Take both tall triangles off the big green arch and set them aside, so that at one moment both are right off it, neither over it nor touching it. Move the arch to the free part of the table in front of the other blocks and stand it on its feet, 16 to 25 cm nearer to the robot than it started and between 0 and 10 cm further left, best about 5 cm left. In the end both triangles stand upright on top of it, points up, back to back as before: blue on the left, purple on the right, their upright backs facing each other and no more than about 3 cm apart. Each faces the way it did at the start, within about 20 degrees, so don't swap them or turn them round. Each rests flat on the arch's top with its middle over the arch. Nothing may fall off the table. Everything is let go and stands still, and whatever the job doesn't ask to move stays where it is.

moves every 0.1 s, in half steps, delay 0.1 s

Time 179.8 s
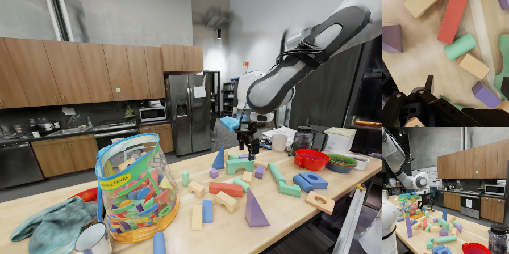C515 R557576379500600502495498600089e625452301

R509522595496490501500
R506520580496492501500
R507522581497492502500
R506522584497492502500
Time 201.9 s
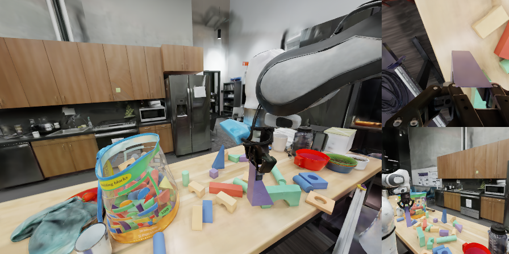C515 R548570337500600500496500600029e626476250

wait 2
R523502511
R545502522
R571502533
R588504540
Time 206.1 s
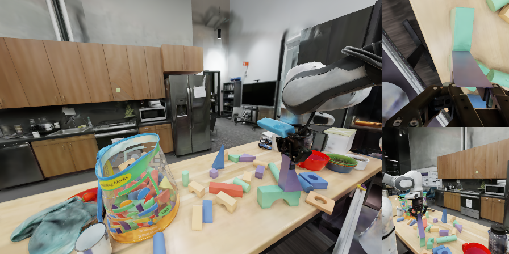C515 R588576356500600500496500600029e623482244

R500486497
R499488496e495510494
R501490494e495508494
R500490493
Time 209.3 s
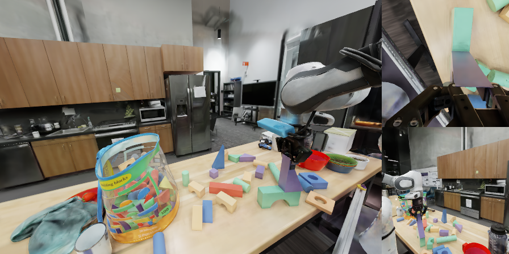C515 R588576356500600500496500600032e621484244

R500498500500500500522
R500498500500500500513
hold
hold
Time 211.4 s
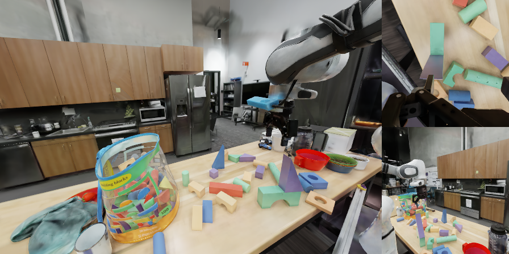C515 R579557368499600503497497600089e611479251

R450516568493498497500e464430605
R443520578
R452516564
R449518566
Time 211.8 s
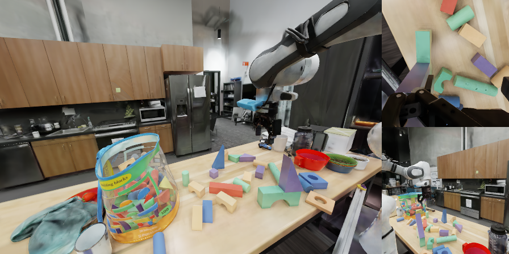C515 R573559378499600502496498600089e605471263

R447520570
R442524576
R451520562
R448522565
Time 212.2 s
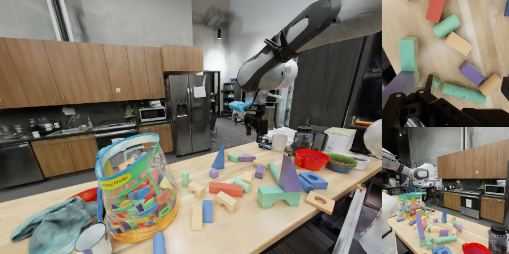C515 R566562389500600502495498600089e601464277

R444522570
R437524577
R446520561
R442520564
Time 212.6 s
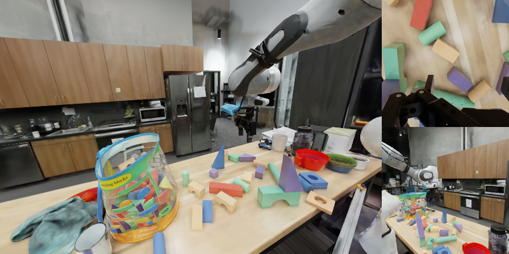C515 R560565398501600501495499600089e599461291

R440518568
R433522575
R440514560
R440508560497502507500e526492607
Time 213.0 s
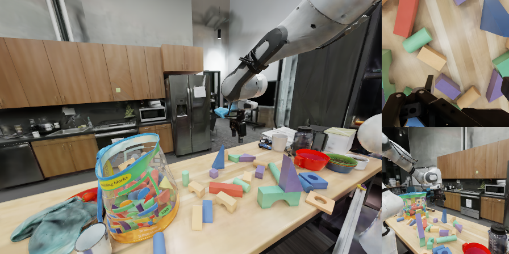C515 R555569407503600501495499600089e599459305

R451498545499502508500e517498572
R450500551
R451502552
R450506553
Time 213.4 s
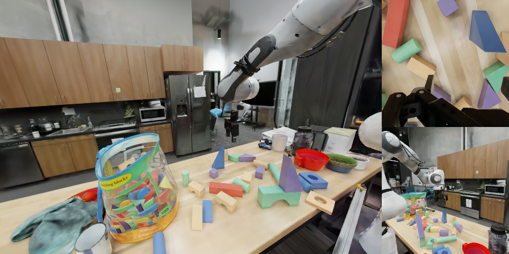C515 R549571414499600499495501600089e599459316

R462508540
R469510535503500493500
R472510530503500493500
R472508530
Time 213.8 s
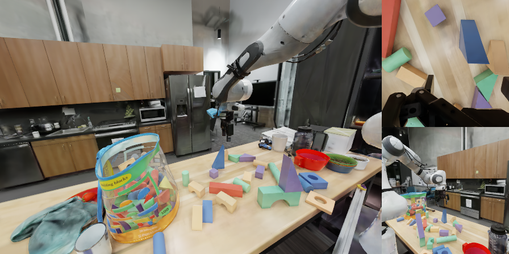C515 R544572420498600500496500600089e594462320

R475506528
R478504524
R478502524
R478500521
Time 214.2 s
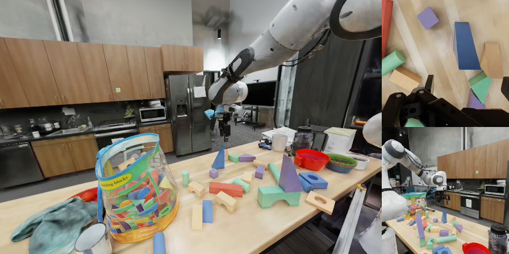C515 R542574423499600501496499600089e589465321

R477500519
R478500518
R481498511
R484496509
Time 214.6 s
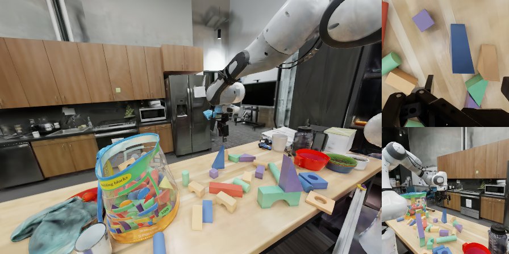C515 R541575426499600501496499600089e586467322

R486494505
R487494502
R487494502
R487494499
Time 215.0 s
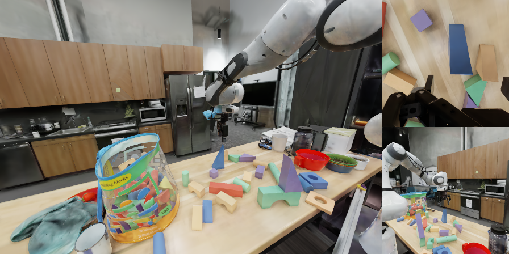C515 R541575426500600501496499600089e585468323

R488494501
R493496500
R497498502
hold
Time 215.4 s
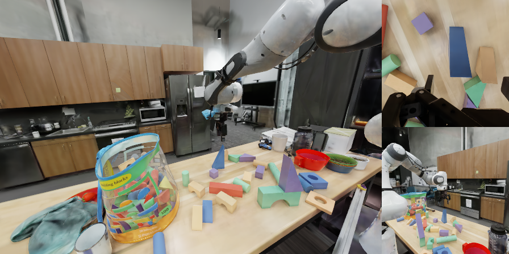C515 R539574426500600501495499600089e584468323

hold
hold
hold
hold
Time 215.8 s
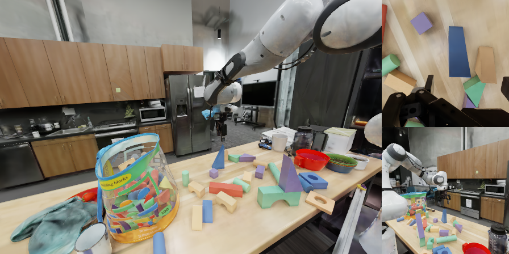C515 R539574427500600501496499600089e584469323

hold
R500526497
R500554497
R502582499
R506602501
R506594505
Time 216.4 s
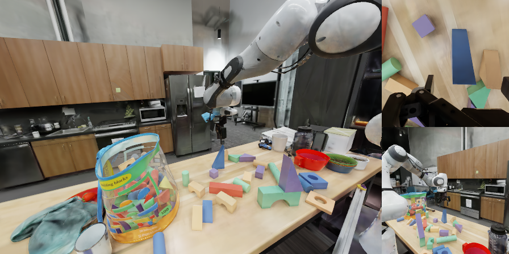C515 R538580425499600498496502600089e582471324

R506582505e459538505
R505568506e464534501
R503544508506498501460
R503524508506498501460
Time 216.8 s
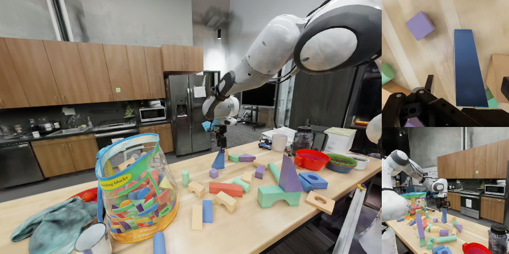C515 R539593425500600498496502600088e576476325

R503510508506498501460
R502500506504498502460
R500498507504498502460
R500498507504498502460
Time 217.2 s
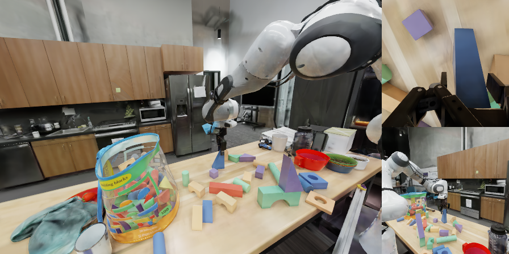C515 R539595425501600498496502600052e574478325

R499498506504500502460
R500498500504500502463
R500500497501500502473
R501500494500500500473
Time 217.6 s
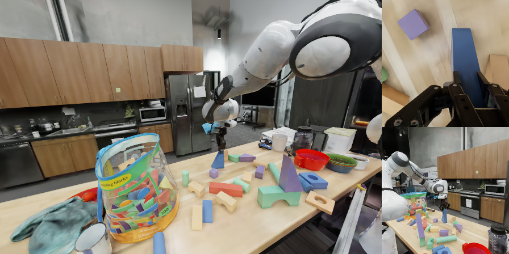C515 R539595427500600500495500600027e574478325

R501500492498500501473
R501498492
R500498493
R501498494
R499498496
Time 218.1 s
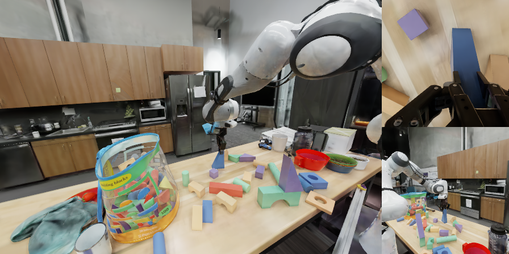C515 R539595427500600500496500600027e575477325

R499470496
R499442498
R500400497
R505368496
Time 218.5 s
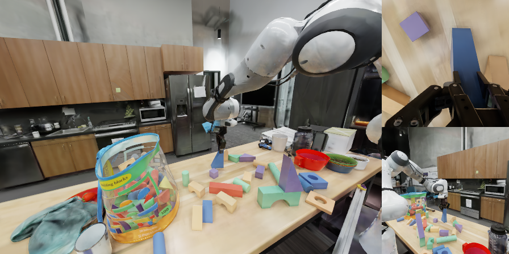C515 R538592427499600501495499600027e576476325

R505358494e543456467
R505360494e538462470
R506402495498504494490
R506444498500504493490
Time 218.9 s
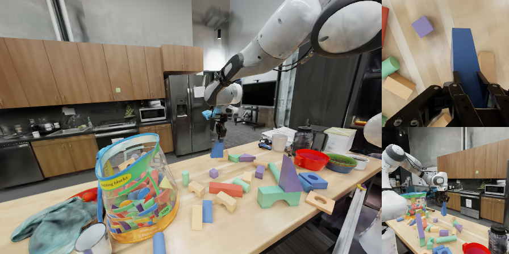C515 R538574426496600500493500600027e582470321

R507476500500504490490
R511490502501506487490
R511492502501506487490
R510492503502506489490
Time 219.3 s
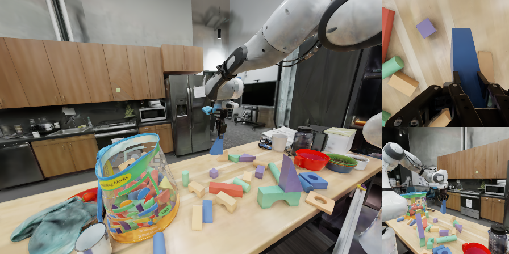C515 R538570425496600499494501600027e585468320

R506490505503504490490
R503492508503502493490
R503496508
R503500508
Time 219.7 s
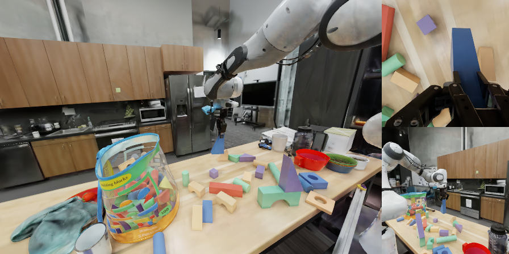C515 R539568425499600500495500600027e584468320

R502502506
hold
hold
hold
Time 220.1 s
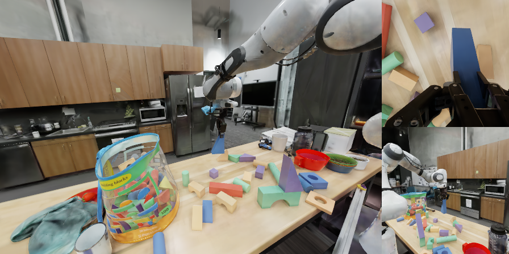C515 R539569426500600501495499600027e583469319

hold
hold
R513500473
R527500446
R527500446
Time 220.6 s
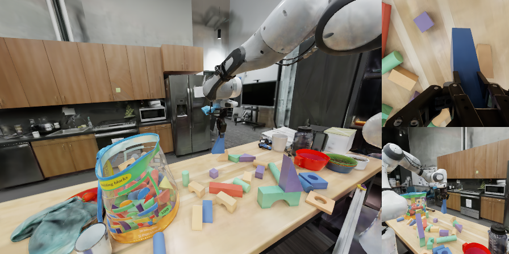C515 R540568426501600501496499600027e583468319

R529504425
R534506417497500507490
R541510404497500507490e585446446
R530514419497500510490e574456459
